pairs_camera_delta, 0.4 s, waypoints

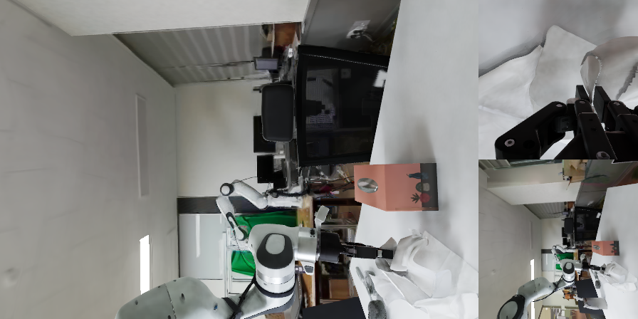R 368 235 723, 97 5 -23, -21 -21 -95, 11. Camera 421, -100 3 8

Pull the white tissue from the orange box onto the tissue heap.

position x=+17 y=-10 z=+5 rotation rx=+0.7 ry=+0.4 rz=-1.1 grip=-11
